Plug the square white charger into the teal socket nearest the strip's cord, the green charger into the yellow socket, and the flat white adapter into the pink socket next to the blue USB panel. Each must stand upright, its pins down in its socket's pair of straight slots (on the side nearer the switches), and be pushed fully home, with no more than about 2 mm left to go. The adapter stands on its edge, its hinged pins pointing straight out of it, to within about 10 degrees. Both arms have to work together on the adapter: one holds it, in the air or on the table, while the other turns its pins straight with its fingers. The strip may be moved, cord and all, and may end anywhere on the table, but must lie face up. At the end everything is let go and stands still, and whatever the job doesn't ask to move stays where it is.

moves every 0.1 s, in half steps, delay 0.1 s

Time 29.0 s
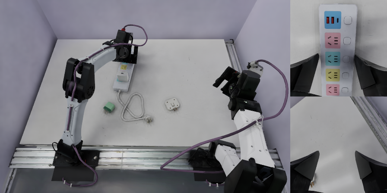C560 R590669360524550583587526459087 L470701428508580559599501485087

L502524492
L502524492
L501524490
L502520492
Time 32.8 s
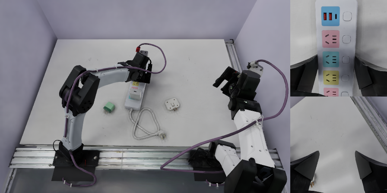C560 R590669360524550583587526459087 L490704399509578561598503482080

L513494439492492500490
L511494441492492500490
L505494452492494500490
L502496456492494500490
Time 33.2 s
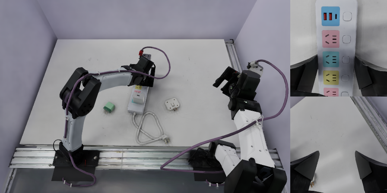C560 R590669360524550583587526459087 L493704393508578562598503483080

L500496460492494500490
L500496458492494500490
L504496458492494500490
L504498456492494500490
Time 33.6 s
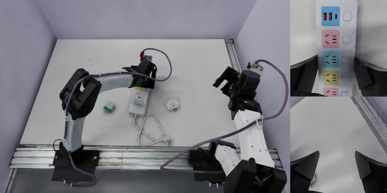C560 R590669360524550583587526459087 L494704391508578562599503483080

L502498460492494500490
L500498462492494500490
L498500466492494500490
L496500468492496500490
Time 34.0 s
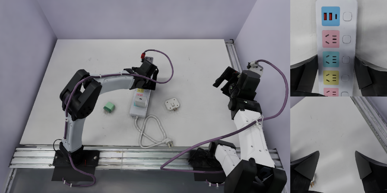C560 R590669360524550583587526459087 L496704389508578562599503484080

L496500470492496500490
L494500470492496500490
L495500472492496500490
L495500472492496500490
L495500472492496500490
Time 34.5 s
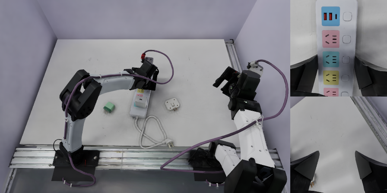C560 R590669360524550583587526459087 L496704388508578562599502484080

L495500476492496500490
L495500482494496500490
L493500488
L494498494
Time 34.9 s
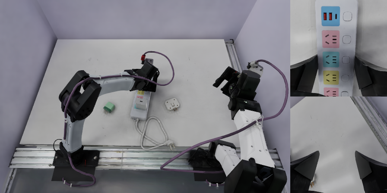C560 R590669360524550583587526459087 L496704385507579560599502485080

L496498500
hold
L498498504
L498498504
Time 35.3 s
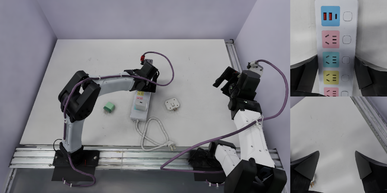C560 R590669360524550583587526459087 L495704384507580559599502486080

L498498504
L498498504
L500498504
L500498504
L500498504
L500498504
R486506505492494500500 L500498504500500502514
R472512509484488501500 L500498504500500502508
R443528519462474502500 L500498504500500502508
R413540529446460503500 L505494510
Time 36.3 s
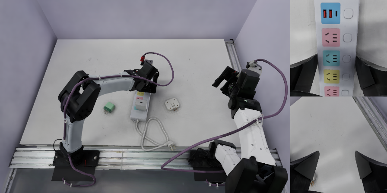C560 R588670362521555581589525461087 L495705383506582557599503485086

R393550524434452499500 L507486516506500498500
R386562508426448496500 L509482516508500496500
R383566486423446492500 L507456514506500498500
R384566474421444490500 L505432514
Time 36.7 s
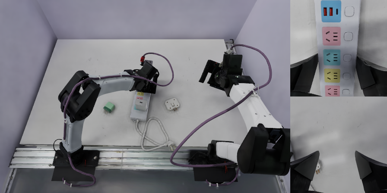C560 R570675370501578563597516479087 L494705383506582557599503485087

R388566456419444486500 L482416505496504506500
R389564444419444482500 L458408496487508515500
R394562429419444478500 L414430472469518528500
R398558419419442476500 L379458454454524538500
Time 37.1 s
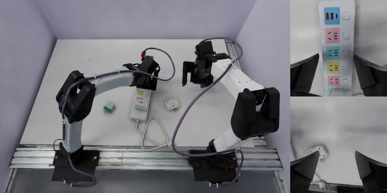C560 R551684370493595532600506504087 L493694383505585553598506482087

R409554407420444472500 L352488432438530545500
R419548400420444470500 L347500414428534546500
R445534405433456473500 L356500397420536540500
R468522416445466477500 L364496389418538532500
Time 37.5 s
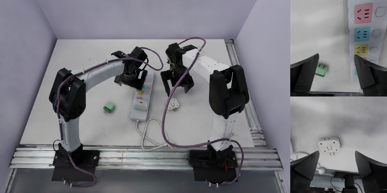C560 R533693364500600499595500531087 L471693374491596525593517468087

R497504434461480484500 L376494384415536522500
R511492451473488487500 L382498382413534517500
R516490465482494491500 L409498399426526510500
R514492469484496493500 L431502415438522507500
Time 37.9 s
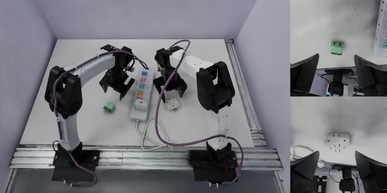C560 R531694360505599489593500537087 L456691362484599496587512453087

R513494471486496493500 L459508438456516504500
R511494473486496493500 L476512453468512504500
R511496477488496495500 L484514465476508505500
R507498482490496497500 L487514473482504505500
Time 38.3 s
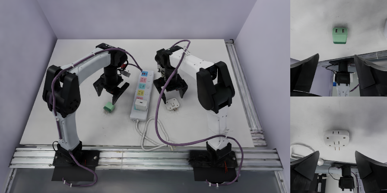C560 R532694358506599486593499538087 L450690356484597483584505446087

R505500486494498496500 L487516477484504505500
R502500492 L489516479484502505500
R500502496 L491514482486502505500
L493508488490500503500
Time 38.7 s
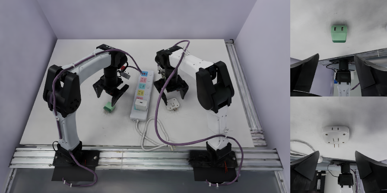C560 R533693356508598483592499539087 L449692353482596478583503445087

L496502494
hold
hold
hold
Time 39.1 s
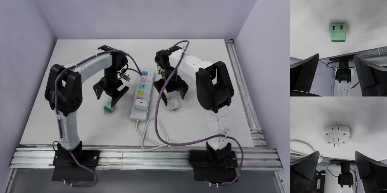C560 R533693356508598483592499539087 L449692352481595475583502444087

hold
R498512498
R498522496
R498538494
R500546494
R500548496
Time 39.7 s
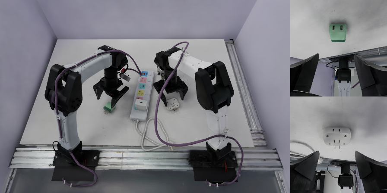C560 R533696355509598482592499540087 L449692352481595475583502444087

R498542500
R498534502
R498528502
R498528500
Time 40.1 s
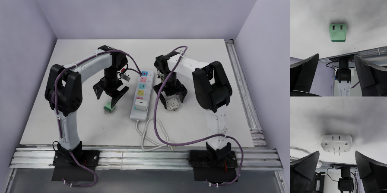C560 R533700355509598482592499540087 L449692352481595475583502444087

R500528500
R500530498
R500526498
R500520498
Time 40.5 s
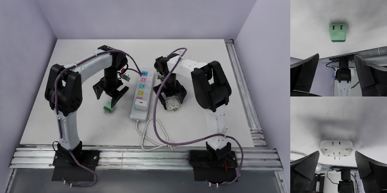C560 R533704355508598483592499540087 L449692352481595475583502444087

R500514498
R500510498
R500508496
R500506498
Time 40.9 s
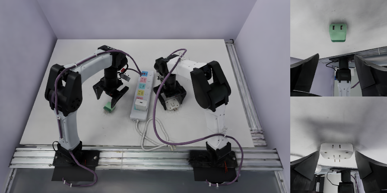C560 R532705355508598483592499540087 L449692352481595475583502444087

R500504500
hold
hold
hold
